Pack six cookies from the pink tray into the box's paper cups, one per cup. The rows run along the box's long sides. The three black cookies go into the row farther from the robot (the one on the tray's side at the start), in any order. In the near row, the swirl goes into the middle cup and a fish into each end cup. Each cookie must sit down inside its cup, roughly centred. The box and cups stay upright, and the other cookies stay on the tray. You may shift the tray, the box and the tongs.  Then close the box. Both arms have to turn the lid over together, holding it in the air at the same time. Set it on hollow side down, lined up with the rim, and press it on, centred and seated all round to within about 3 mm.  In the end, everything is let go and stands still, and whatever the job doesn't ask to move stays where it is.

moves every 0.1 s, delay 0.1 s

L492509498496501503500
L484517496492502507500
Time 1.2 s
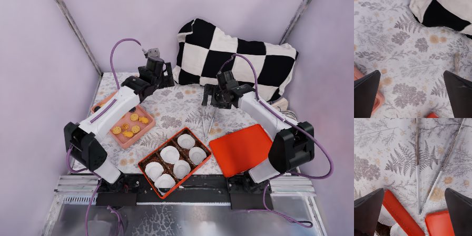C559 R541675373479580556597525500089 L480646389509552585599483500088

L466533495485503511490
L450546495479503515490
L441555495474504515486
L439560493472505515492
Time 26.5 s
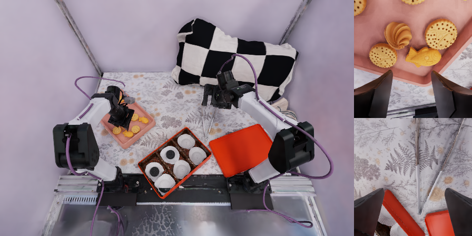C559 R541675373479580556597525500089 L425695353506598519594501467053

L495498516506504498500
L500494513505504498500
L501493511505503498500
L500494510504503498500
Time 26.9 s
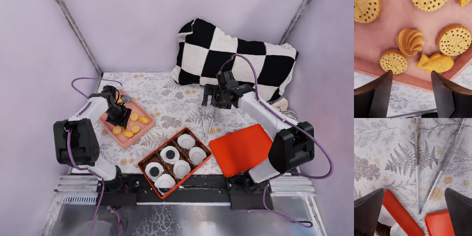C559 R541675373479580556597525500089 L422696355507598521594501466053

L500494509504502499500
L500495508503502499500
L500497505
L500499502
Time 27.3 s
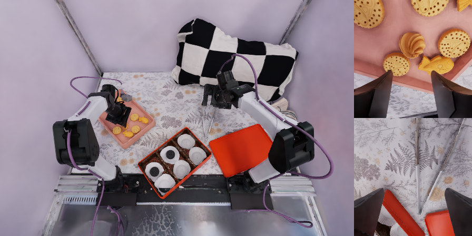C559 R541675373479580556597525500089 L422695357508597524593501464053

hold
hold
hold
hold
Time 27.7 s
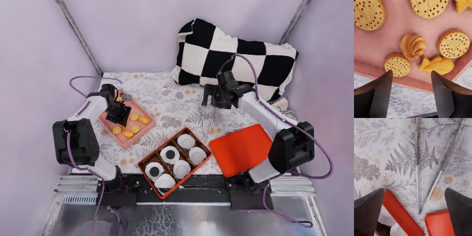C559 R541675373479580556597525500089 L422695358509597524593501463053

L501505502501502500500
L501509505501505500500
L502516507501507500500
L503523506500509500500
L504525503499506500500
L504525500499504500500
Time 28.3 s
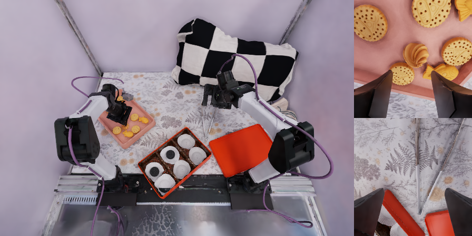C559 R541675373479580556597525500089 L422698361510596526591502458053

L505524497
L505524497
L505521495497501500500
L505518494496501500500
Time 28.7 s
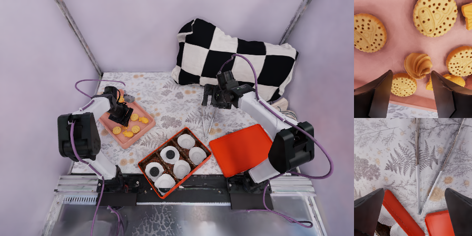C559 R541675373479580556597525500089 L422703362510596526590502457053

L505513493496501500500
L505510492497501500500
L505508492
L505508492
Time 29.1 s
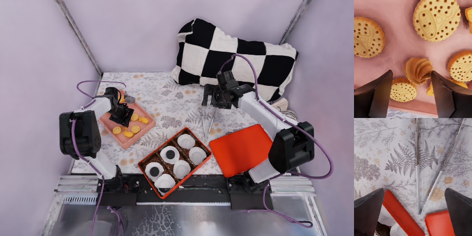C559 R541675373479580556597525500089 L422705363510596525590501457053

L505508492
L505508492
L504507492
L502505494
L500502497
